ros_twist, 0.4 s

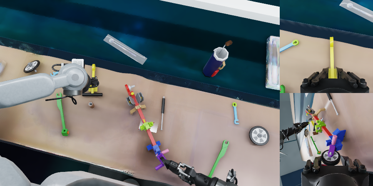R 170 -126 101, 21 89 -40, -28 -33 -90, 53. L 433 267 49, 31 8 -95, 23 -97 0, 21. Camera 136 -28 1060, 28 7 -96, 24 -97 0

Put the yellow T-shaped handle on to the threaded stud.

right_twist: {linear: {x: -0.006, y: -0.020, z: 0.011}, angular: {x: 0.01, y: -0.01, z: 0.01}}
right_gripper: {position: 0.066}
left_twist: {linear: {x: 0.031, y: 0.007, z: -0.069}, angular: {x: -0.02, y: -0.02, z: 0.00}}
left_gripper: {position: 0.020}
